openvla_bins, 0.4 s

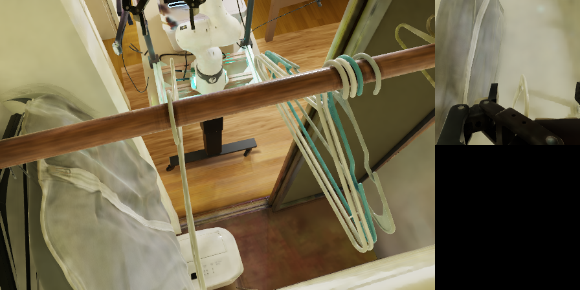R -92 -213 628, 10 93 34, 99 -13 7, 83. Camera 1394, 0 -42 -91

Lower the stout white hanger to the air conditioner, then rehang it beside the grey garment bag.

128 128 128 128 128 128 255
